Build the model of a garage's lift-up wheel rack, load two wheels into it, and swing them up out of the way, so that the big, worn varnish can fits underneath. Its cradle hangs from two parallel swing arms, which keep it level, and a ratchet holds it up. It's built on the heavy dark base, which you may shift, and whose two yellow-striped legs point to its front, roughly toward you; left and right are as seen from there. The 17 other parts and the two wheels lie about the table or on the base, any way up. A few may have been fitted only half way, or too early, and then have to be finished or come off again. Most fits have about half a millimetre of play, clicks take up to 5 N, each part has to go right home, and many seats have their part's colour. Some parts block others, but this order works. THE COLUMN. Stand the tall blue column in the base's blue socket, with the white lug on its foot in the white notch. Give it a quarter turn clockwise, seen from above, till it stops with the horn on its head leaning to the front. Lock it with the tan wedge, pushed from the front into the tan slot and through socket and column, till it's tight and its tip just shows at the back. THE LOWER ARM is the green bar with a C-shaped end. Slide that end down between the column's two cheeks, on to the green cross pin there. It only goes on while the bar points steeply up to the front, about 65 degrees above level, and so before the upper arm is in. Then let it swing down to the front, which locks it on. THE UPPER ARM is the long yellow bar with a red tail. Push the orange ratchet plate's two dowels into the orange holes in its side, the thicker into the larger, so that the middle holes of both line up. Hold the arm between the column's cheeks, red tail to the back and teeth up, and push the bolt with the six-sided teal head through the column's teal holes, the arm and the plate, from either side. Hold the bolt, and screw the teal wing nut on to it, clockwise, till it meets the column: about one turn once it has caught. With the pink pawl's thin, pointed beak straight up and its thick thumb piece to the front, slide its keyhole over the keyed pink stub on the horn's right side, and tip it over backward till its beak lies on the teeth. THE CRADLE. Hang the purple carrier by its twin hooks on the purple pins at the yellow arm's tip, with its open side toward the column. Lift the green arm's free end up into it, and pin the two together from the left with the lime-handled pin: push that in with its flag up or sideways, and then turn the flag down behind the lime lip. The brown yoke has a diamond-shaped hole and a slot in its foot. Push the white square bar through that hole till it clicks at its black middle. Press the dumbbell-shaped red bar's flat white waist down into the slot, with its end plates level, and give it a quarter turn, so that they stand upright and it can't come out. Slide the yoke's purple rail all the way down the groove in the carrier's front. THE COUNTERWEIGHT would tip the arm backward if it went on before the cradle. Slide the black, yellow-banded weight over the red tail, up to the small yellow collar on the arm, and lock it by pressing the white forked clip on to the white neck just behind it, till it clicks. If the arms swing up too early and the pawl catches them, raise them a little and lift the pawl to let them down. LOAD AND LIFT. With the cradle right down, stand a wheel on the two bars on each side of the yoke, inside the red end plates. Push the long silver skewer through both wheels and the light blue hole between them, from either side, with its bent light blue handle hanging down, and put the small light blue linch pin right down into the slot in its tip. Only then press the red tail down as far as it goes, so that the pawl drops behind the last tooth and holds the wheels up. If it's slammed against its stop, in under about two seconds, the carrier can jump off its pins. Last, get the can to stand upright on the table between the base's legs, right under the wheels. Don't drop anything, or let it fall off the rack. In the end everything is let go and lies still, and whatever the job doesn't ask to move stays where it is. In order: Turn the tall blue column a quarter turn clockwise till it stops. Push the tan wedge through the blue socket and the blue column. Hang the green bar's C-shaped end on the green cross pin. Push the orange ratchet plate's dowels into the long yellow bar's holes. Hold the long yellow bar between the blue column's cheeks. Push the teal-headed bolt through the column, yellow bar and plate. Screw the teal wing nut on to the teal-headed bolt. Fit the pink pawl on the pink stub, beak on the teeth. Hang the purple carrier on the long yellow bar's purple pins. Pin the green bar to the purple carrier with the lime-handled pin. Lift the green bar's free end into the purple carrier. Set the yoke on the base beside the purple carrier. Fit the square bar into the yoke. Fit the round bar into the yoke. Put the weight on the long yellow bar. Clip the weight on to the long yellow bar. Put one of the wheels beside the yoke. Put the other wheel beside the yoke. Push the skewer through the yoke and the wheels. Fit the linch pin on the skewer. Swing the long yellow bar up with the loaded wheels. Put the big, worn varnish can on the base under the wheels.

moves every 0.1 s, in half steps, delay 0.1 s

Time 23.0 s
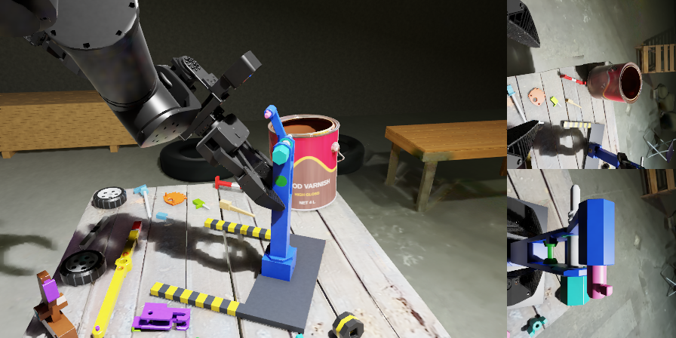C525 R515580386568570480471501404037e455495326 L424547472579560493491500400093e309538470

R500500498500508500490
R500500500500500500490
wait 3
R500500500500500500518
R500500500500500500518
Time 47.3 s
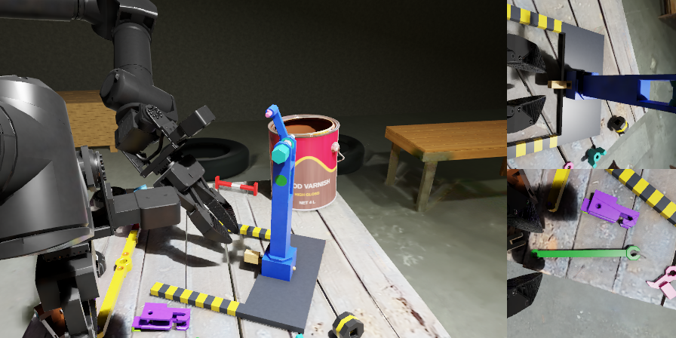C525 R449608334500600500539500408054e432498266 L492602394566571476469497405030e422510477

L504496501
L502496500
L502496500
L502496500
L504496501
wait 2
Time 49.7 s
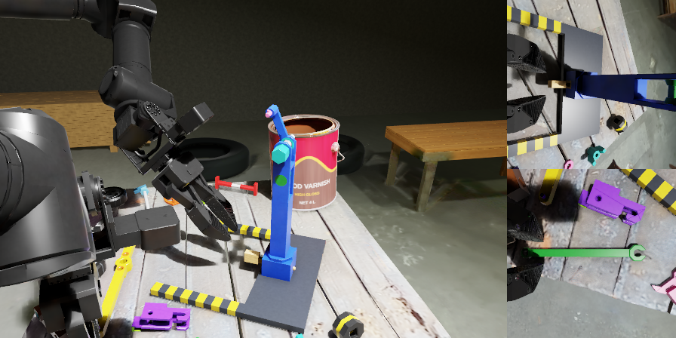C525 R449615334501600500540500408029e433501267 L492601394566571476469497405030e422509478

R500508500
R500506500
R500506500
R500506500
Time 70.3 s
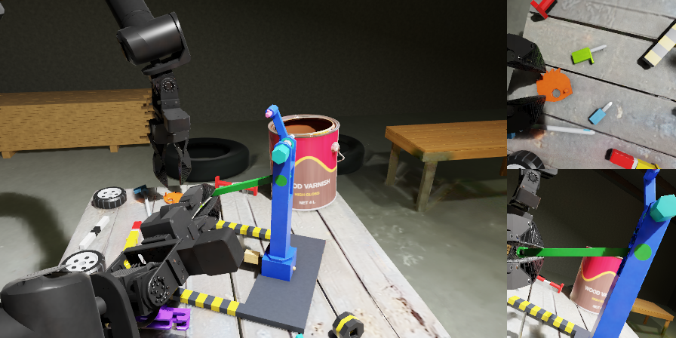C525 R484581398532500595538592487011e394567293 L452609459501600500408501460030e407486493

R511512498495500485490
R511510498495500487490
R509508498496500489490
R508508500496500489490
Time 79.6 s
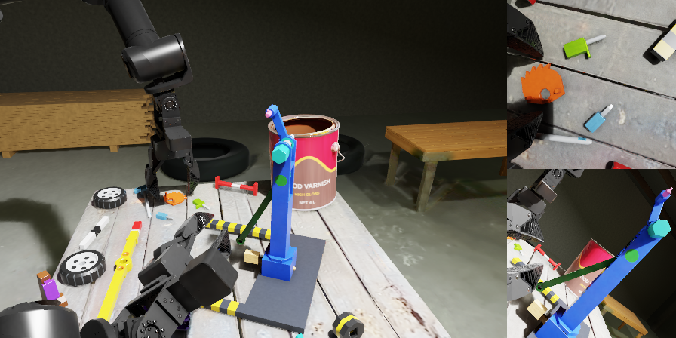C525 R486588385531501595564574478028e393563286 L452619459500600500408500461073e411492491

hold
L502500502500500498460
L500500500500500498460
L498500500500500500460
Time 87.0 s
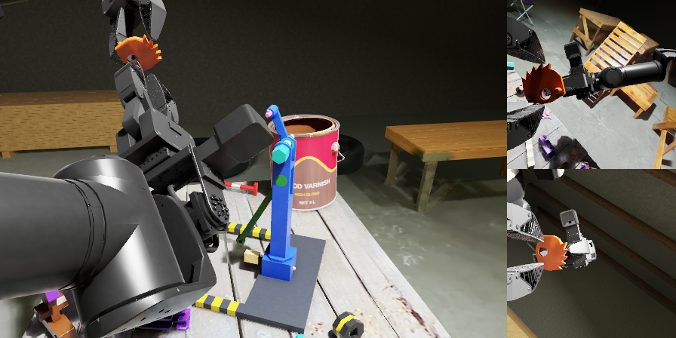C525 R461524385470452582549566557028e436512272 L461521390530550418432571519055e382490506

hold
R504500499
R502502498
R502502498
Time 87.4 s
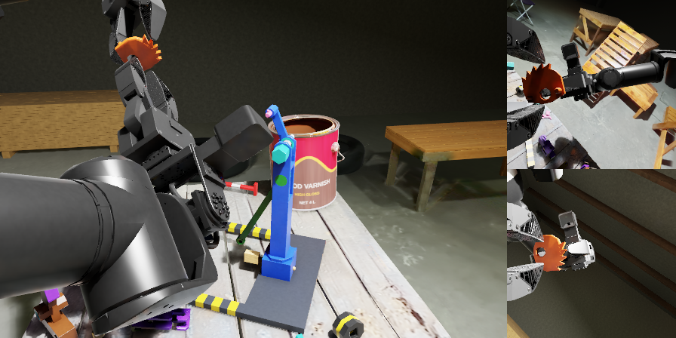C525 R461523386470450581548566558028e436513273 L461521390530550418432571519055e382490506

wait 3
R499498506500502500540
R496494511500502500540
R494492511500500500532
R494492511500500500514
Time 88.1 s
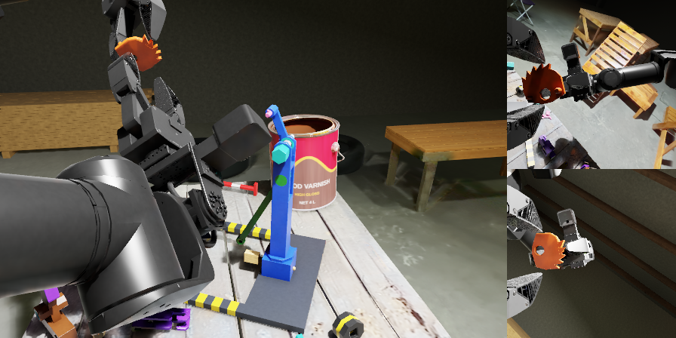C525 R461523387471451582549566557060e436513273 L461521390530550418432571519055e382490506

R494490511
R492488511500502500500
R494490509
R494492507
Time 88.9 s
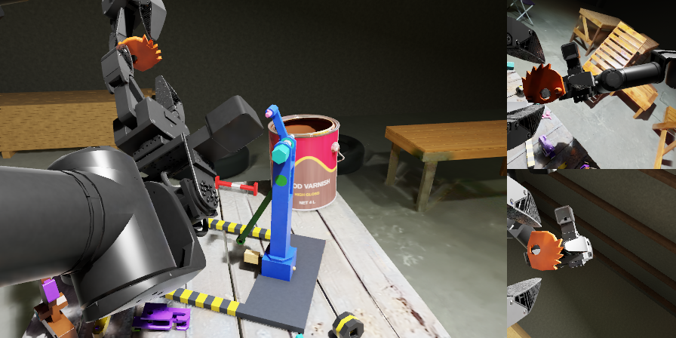C525 R460522390473451583549567555069e436513272 L461521390530550418432571519055e382490506

R494492507
R495492505
R497492505
R496492507
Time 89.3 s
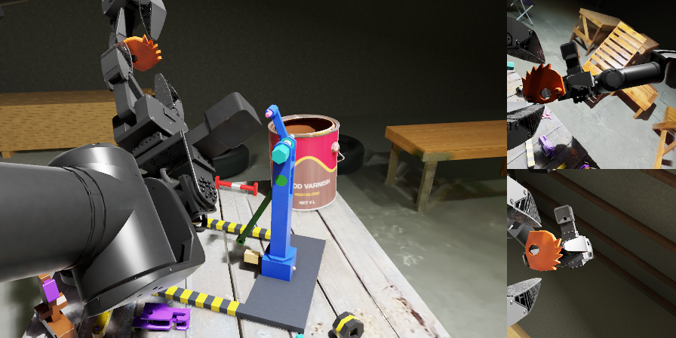C525 R459521391473451583549567556069e436513273 L461521390530550418432571519055e382490506

R496492507
R495494505
R497494504
R497494505
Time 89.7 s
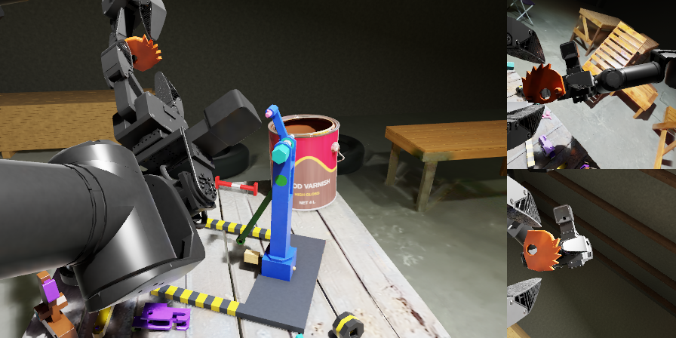C525 R459520392473451583549567556069e436513273 L461521390530550418432571519055e382490506

R496492507
R494492507
R495492505
R495494505
R497494505
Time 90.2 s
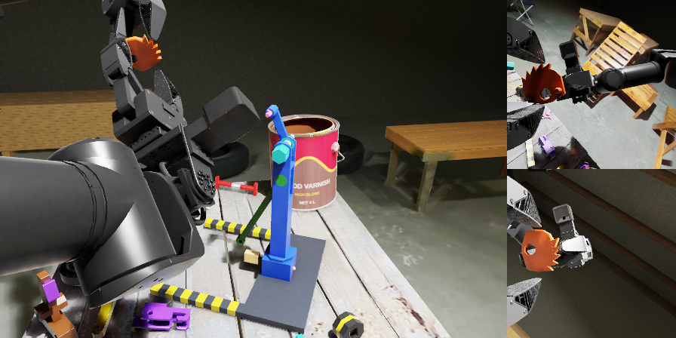C525 R459520393473451583549567556069e437513273 L461521390530550418432571519055e382490506

R497494505
R497494504
R498494502
R498496502
R498496502
R498496502
hold
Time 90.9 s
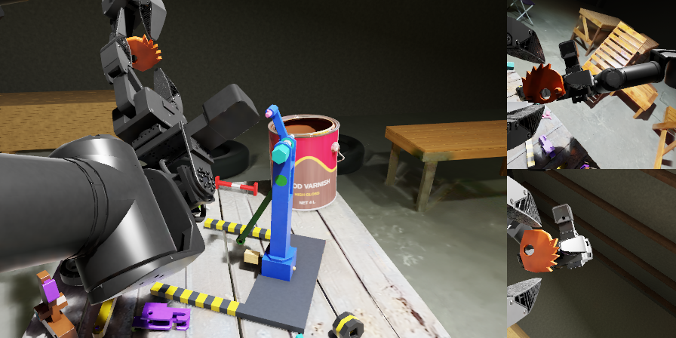C525 R459519393473451583549567556069e437513273 L461521390530550418432571519055e382490506

hold
R500500500500500500460
R500500500500500500460
R500500500500500500460
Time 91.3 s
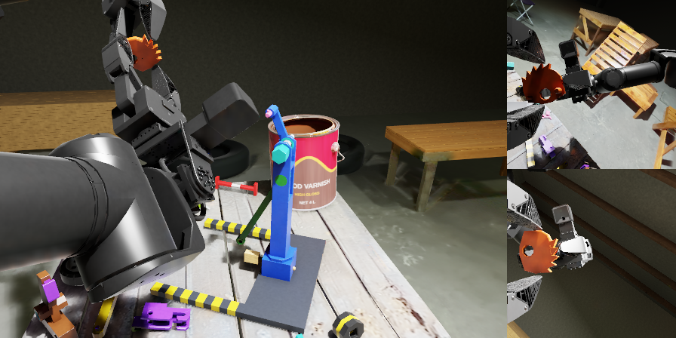C525 R459519393472451583549567556060e437513273 L461521390530550418432571519055e382490506

R500500500500500500460
R500500500500500500460
R500500500500500500460
hold
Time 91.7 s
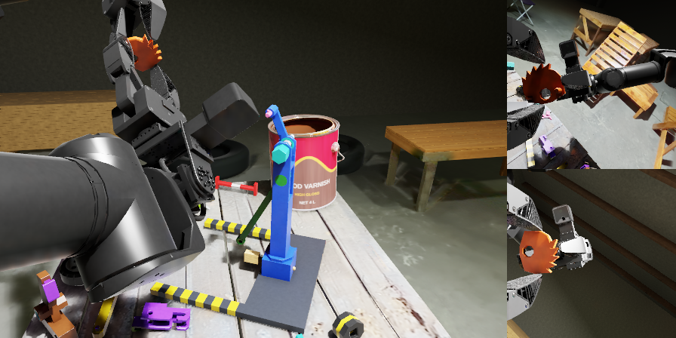C525 R459519393472451583549567556058e437513273 L461521390530550418432571519055e382490506

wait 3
L500500500500500500514
L500500500500500500510
L500500500500500500508
hold
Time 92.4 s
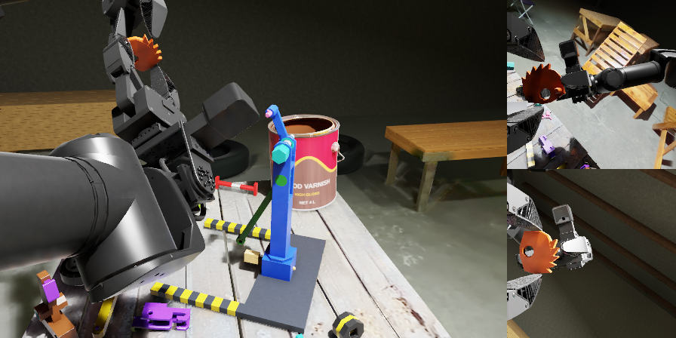C525 R459519393472451583549567556058e437513273 L461521390530550418432571519062e382490506

hold
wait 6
L492484527e474504507
L476454573e429516518
L473444588e417522517
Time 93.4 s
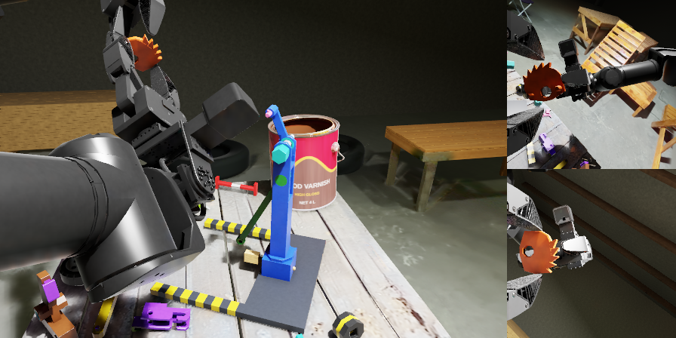C525 R459519393472451583549567556058e437513273 L459519393528550418432570520064e379490507

L491462553e451514510
L499488514
hold
hold
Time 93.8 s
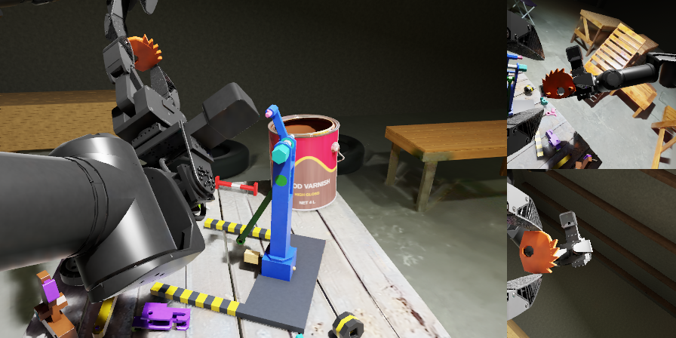C525 R459519393472451583549567556058e437513274 L456513402529550418432571519064e370493509

hold
R495502503e502500502
R484504507499496494490e505500505
R468510514497490487490e508498510
R455516519494486480490e512496513
R443522521491482474490e515492515
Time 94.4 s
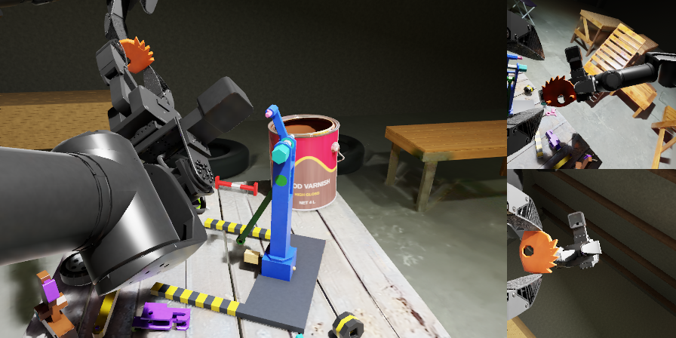C525 R454520395465454582551564557058e438512275 L456513402530550418432571519064e370493509

R432530522489478467490e517490518
R426538521489476463490e520488523
R423546518488474459490e521486525
R419556514488472452490e521484527
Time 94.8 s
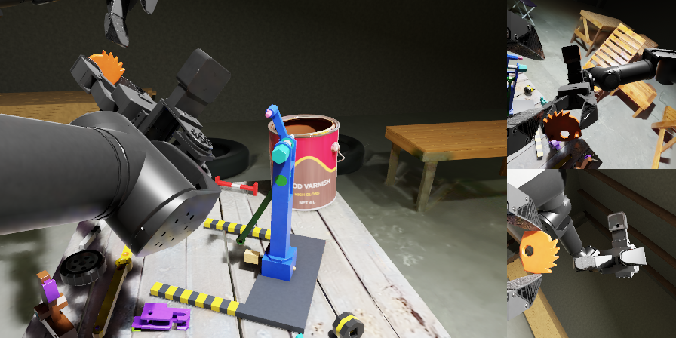C525 R440528399443472578556556561058e442510279 L456513402530550418432571519064e370493509

R423564508488470448490e522482531
R430572502489468447490e523480536
R440582495489466445490e523478538
R453586490490466443490e523476538
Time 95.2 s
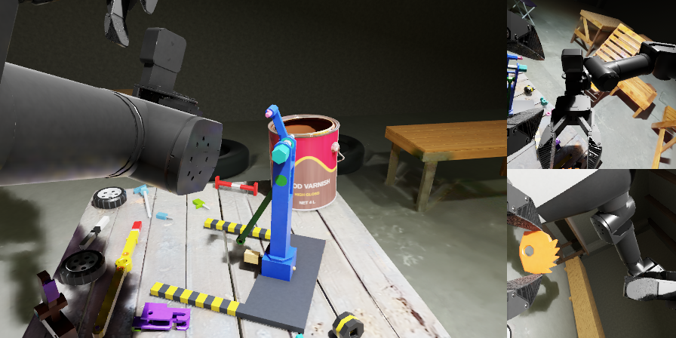C525 R424542400423504563560539570058e446507285 L457513402530550418432571519064e370493509

R468588485492466441490e521474537
R485586483492466439490e518472539
R500586480492466439490e518472539
R515580479494466441490e516472538
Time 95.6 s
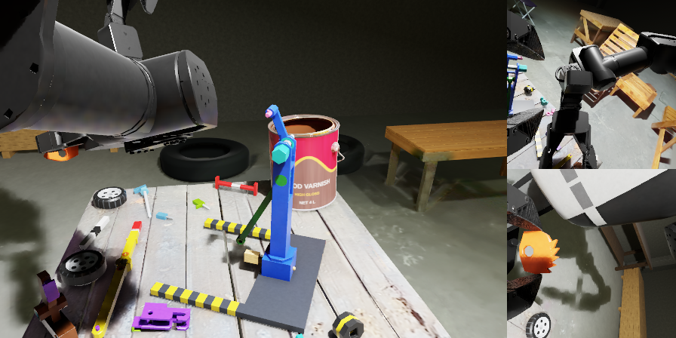C525 R419561397420543542553519582058e450502292 L456513402530550418432571519064e370493509

R526574481495466444490e515472538
R538564484497468446490e513472535
R546556487497470448490e509472533
R549546490498472453490e508474530
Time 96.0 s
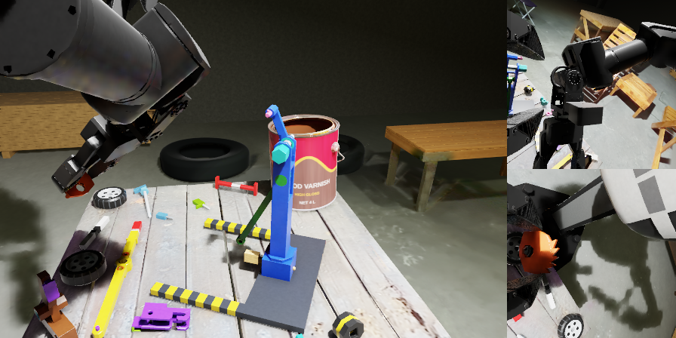C525 R424575393433570525539504592058e452497299 L456513402530550418432571519064e370493509

R550536494499474457490e506476528
R550528496498476463490e505480526
R543520499498480469490e504482521
R537514500499484475490e503484517
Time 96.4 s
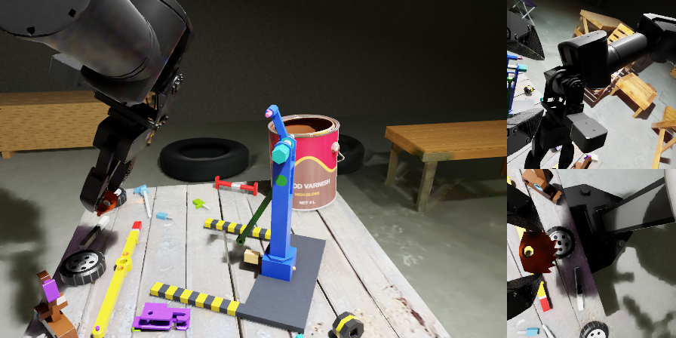C525 R435583392457590512519496598058e454492305 L456513402530550418432571519064e370493509

R529510500500490482490e500488510
R516504501501494488490e501494506
R506502499e500498502
hold
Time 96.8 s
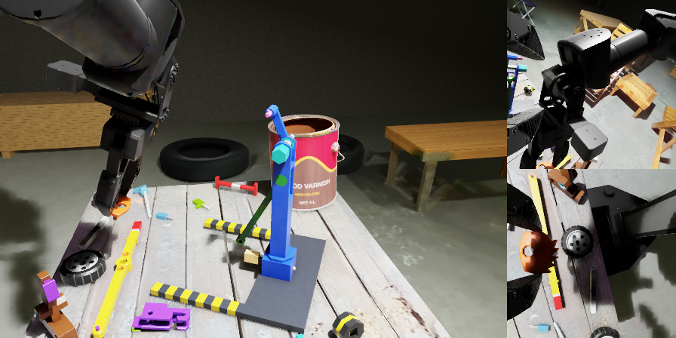C525 R440585392467594509512494599058e454490307 L456513402530550418432571519064e370493509

hold
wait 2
R501508496498498498490e502506502
R499530487493494492490e503518507
R494558480489490485490e504536511
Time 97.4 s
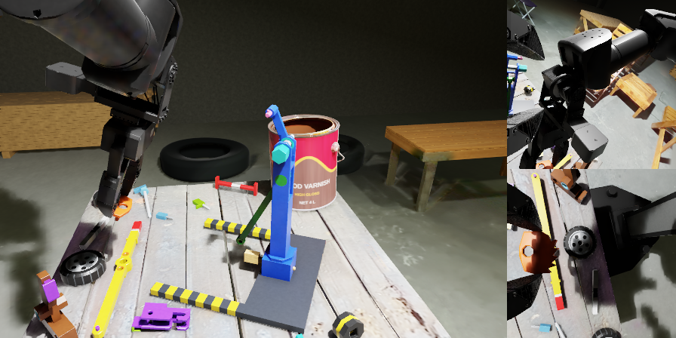C525 R441586391470595508510495599058e454491307 L456513402530550418432571519064e370493509

R486576479488484479490e505552515
R482578486490482478490e503564515
R480570498495482476490e501568515
R478558510501484476490e497566514
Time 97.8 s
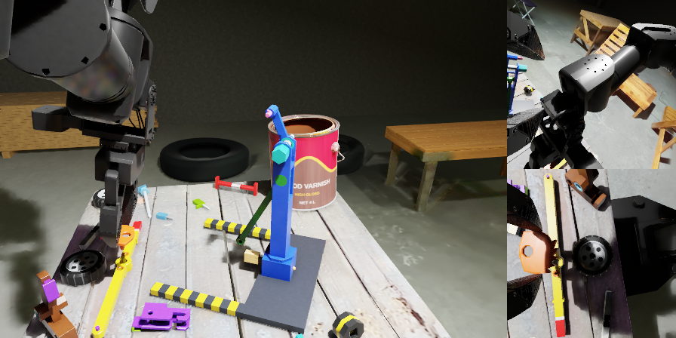C525 R442600388487599499500501600058e455500310 L456513402530550418432571519064e370493509

R474542519504488480490e495560513
R475526521505492487490e496548511
R482514517504494493490e496532507
R488508508e497516504
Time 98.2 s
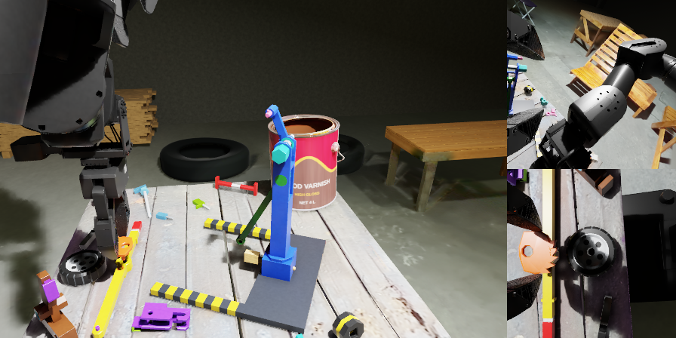C525 R439607391500600501493500600058e454510312 L456513402530550418432571519064e370493509

R493504503
hold
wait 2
R498510502e500506502
R495526503500500498490e499514506
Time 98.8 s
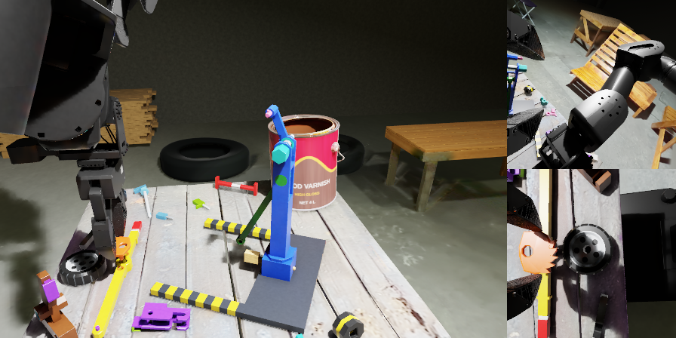C525 R438608392501600501491499600058e454512313 L456513402530550418432571519064e370493509

R493532503e496516507
R490520498e497510504
R498506500
R502502500
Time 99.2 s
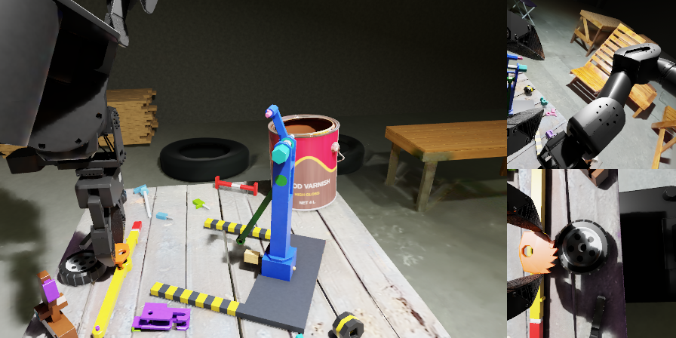C525 R437612392502600501491499600058e454514314 L456513402530550418432571519064e370493509

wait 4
R498502500501500516490
R498502500499500533490
R515502499500504520490
R514502501501504504490
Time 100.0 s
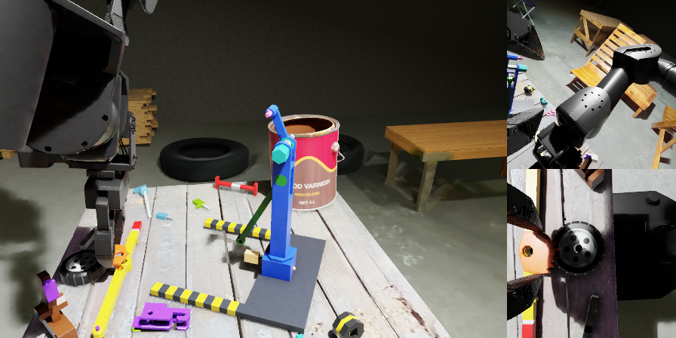C525 R436612392489599501490498600058e453514313 L456513402530550418432571519064e370493509

hold
R500504500
R500506500
R500506500
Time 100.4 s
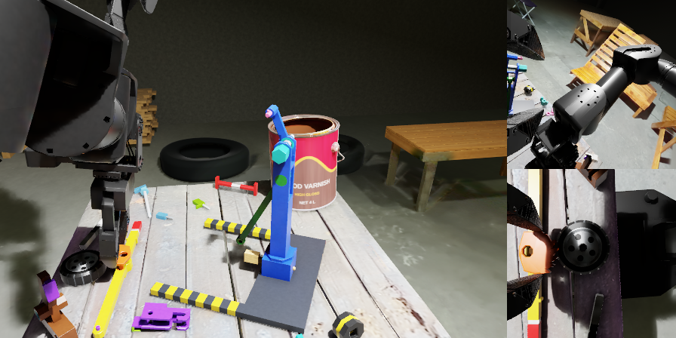C525 R437613392488599501491498600058e453514313 L456513402530550418432571519064e370493509

R500504498
R500504498
R500504498
hold
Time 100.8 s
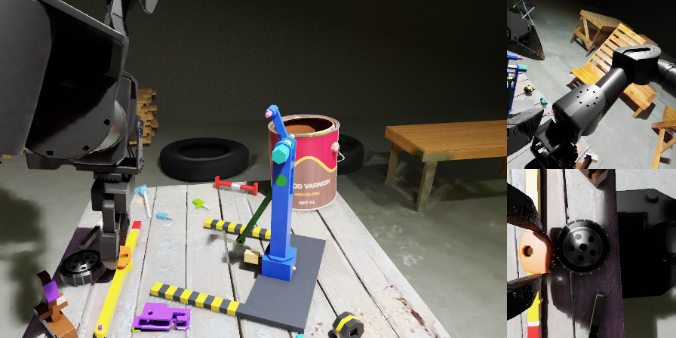C525 R437614392488599502491497600058e453515313 L456513402530550418432571519064e370493509

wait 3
R502500500
R504500501
R506500501
R506500501
R504500501
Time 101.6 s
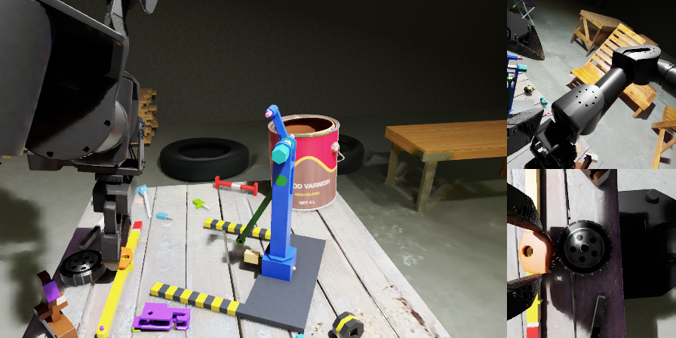C525 R438614392488599501491498600058e453515313 L456513402530550418432571519064e370493509

R504498501
R506498501
R506498501
R507498504
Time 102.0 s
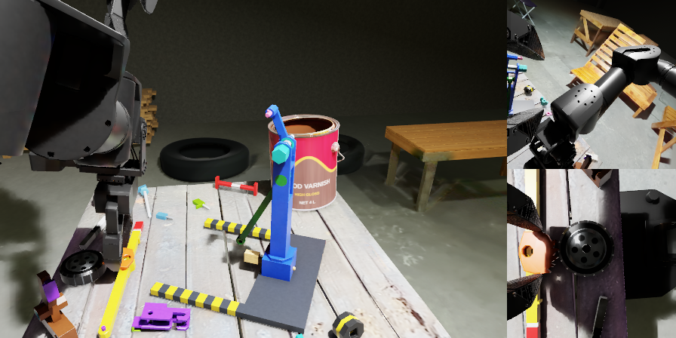C525 R438614392488599501491498600058e453515313 L456513402530550418432571519064e370493509

R505496503
R507496504
R507496504
R508496502
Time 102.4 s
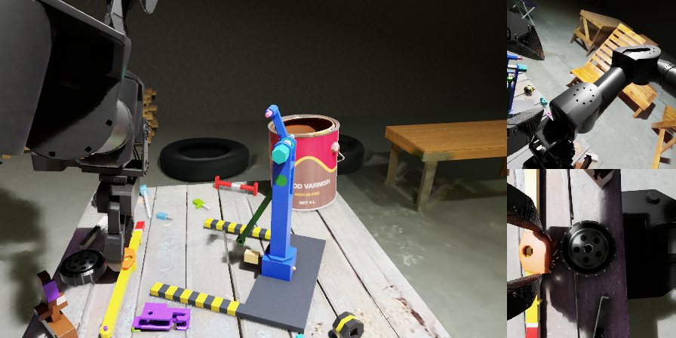C525 R439614392488599501491498600058e453515313 L456513402530550418432571519064e370493509

R507496504
R507496504
R508496502
R505496503
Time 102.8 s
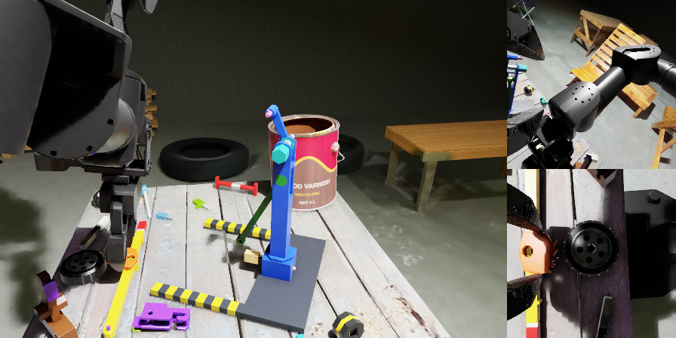C525 R440614392488599501491498600058e453515313 L456513402530550418432571519064e370493509

R505496503
R504496503
R502496502
R502496502
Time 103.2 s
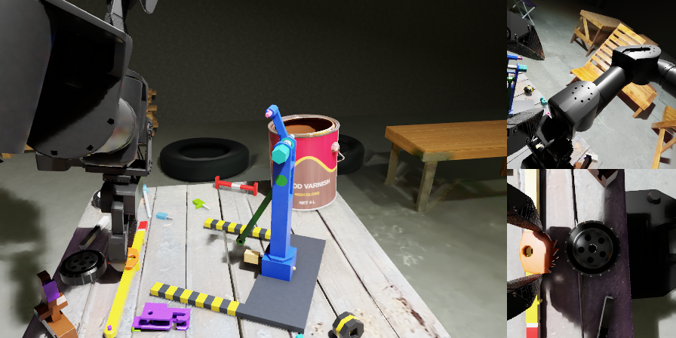C525 R441614392488599501491498600058e453515313 L456513402530550418432571519064e370493509

hold
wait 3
R500502500500498492490
R500504500501498484490
R496504499502496482490
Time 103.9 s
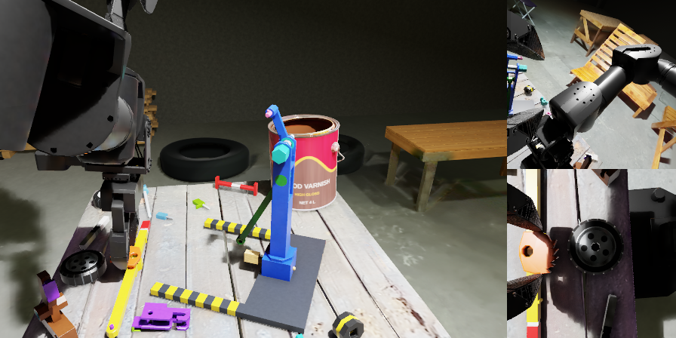C525 R442614393491600502492498600058e453514313 L456513402530550418432571519064e370493509

R495506497500496482490
R496504497500498490490
R495502497
R501502496
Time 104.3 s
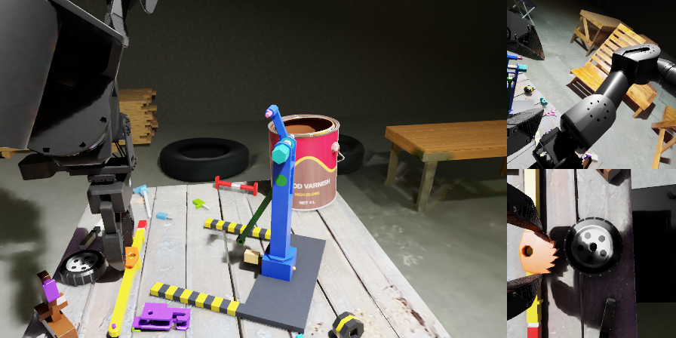C525 R441614393502600503489498599058e453514314 L456513402530550418432571519064e370493509

hold
hold
R500500498498500500514
R500500498500500500509
R500500500500500500507
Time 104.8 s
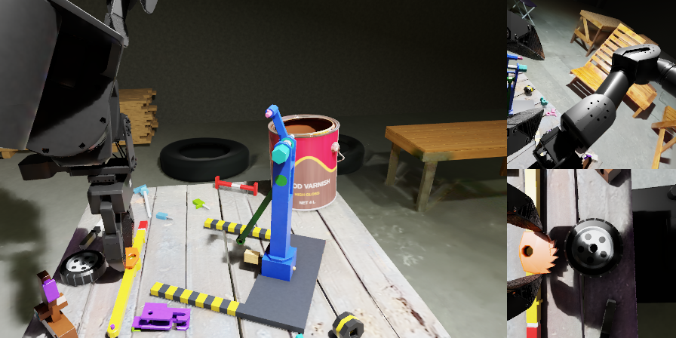C525 R441615393502600502490498599058e453514314 L456513402530550418432571519064e370493509

hold
hold
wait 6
R502470500e503486495
R500412500e506458481
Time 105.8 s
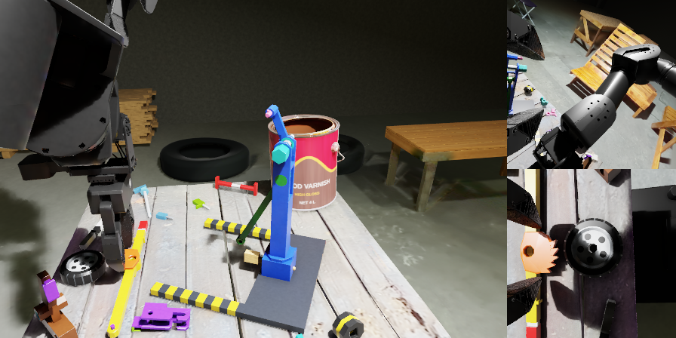C525 R441614392502600502490498599066e454513313 L456513402530550418432571519064e370493509

R500392502e507448477
R501434504e503468486
R500482500
hold
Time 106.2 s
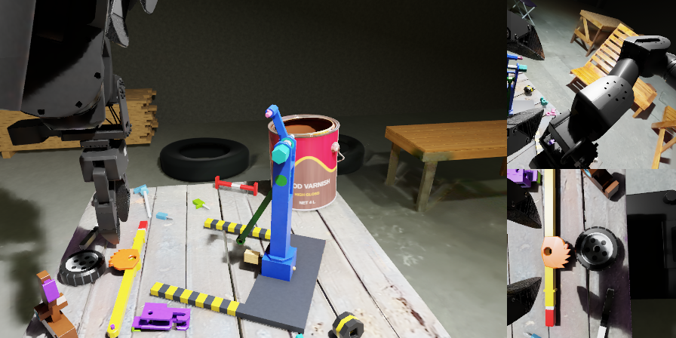C525 R441600393502600502489498599066e454507311 L456513402530550418432571519064e370493509

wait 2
R496500499e500500498
R491500502503504505500e500498498
R484502507506510511500e499496496
R481502510507514514500e499494494
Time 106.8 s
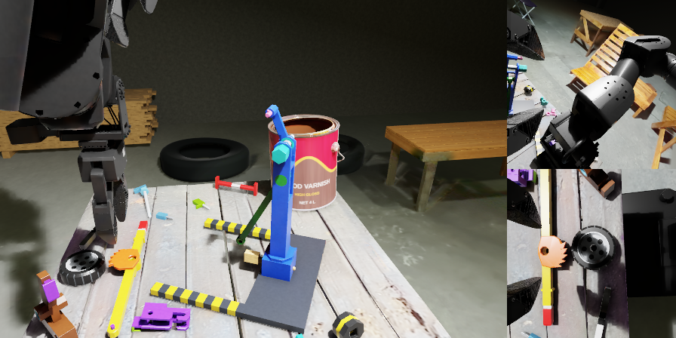C525 R439600393499600504492496600066e454507310 L456513402530550418432571519064e370493509

R479502514509518516500e499492494
R476500517510524521500e500490492
R475498519512528523500e500490490
R481496521512534523500e499488487
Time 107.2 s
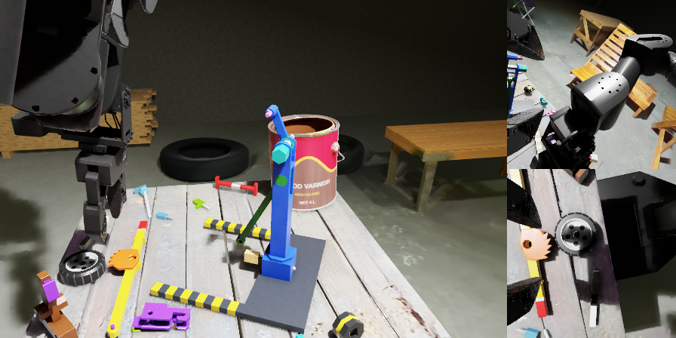C525 R434600396488599510505490599066e454506309 L456513402530550418432571519064e370493509

R488496520512538523500e499486487
R492496519512540521500e499486485
R503498517508544518500e499486485
R510500512506548518500e499486487
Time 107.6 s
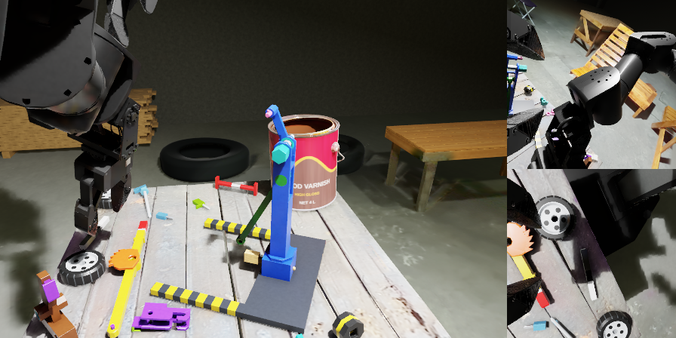C525 R431599401475593526537485591066e454503306 L456513402530550418432571519064e370493509

R519502508505550515500e497484485
R528506496501550513500e497484483
R531508488500550510500e497484483
R535512479496550507500e495484483
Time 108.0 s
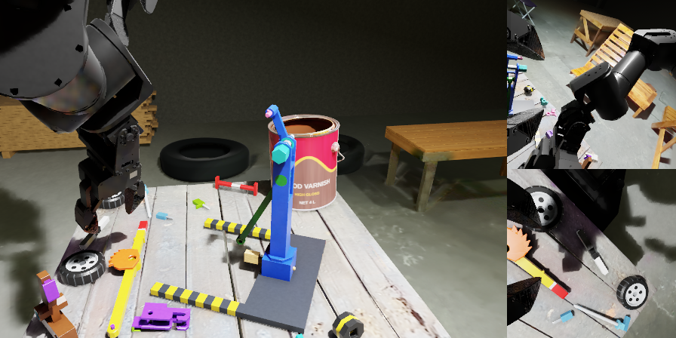C525 R434600402477590538569488571066e453500303 L456513402530550418432571519064e370493509

R535514469492548507500e497486485
R533516460489546504500e497486485
R531516451487544501500e495486485
R523514448487538501500e495486485
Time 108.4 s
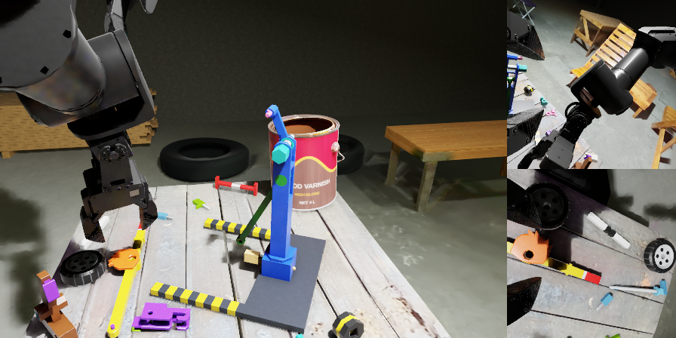C525 R441603395487591539590495543066e453497300 L456513402530550418432571519064e370493509

R522514445485534501500e497488487
R517512446485530501500e496490489
R512510451488526499500e496490491
R509508455488520499500e498492491
